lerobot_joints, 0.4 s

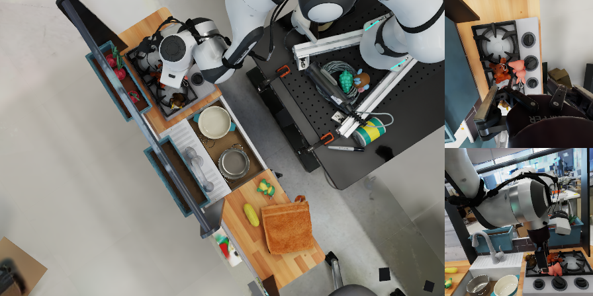R joints -44 54 16 -97 -33 147 -89, 562 -319 100, -4 -8 -100, -99 13 3, 90. Camera 627 10 1473, -2 -1 -100, -84 55 1
{"j1.pos": -44.3, "j2.pos": 54.2, "j3.pos": 16.2, "j4.pos": -97.1, "j5.pos": -33.5, "j6.pos": 147.0, "j7.pos": -88.8, "grip.pos": 100}

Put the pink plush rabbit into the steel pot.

{"j1.pos": -44.2, "j2.pos": 55.1, "j3.pos": 16.2, "j4.pos": -95.7, "j5.pos": -34.1, "j6.pos": 147.7, "j7.pos": -89.9, "grip.pos": 100}
